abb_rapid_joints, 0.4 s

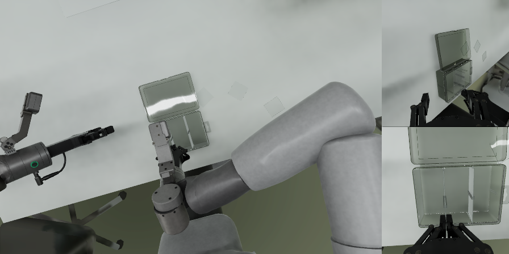R joints 66 9 -116 -112 141 -26 -77, 205 20 80, 21 0 -98, -1 -100 0, 1. L joints -56 71 86 -100 -129 49 2, 321 169 151, 0 -71 -71, -1 -71 71, 65. Camera 381 -93 762, -19 7 -98, -29 -96 -1
T_ROB_R: MoveAbsJ [65.5,9.3,-115.8,-112.3,140.7,-25.8,-77.2], vmax, fine, tool0;
T_ROB_R: g_MoveTo 1.3;
T_ROB_L: MoveAbsJ [-55.7,71.2,86.3,-99.6,-128.6,49.2,2.3], vmax, fine, tool0;
T_ROB_L: g_MoveTo 64.8;

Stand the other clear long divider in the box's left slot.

T_ROB_R: MoveAbsJ [65.0,9.2,-116.3,-111.6,140.4,-25.8,-76.6], vmax, fine, tool0;
T_ROB_R: g_MoveTo 0.0;
T_ROB_L: g_MoveTo 64.5;
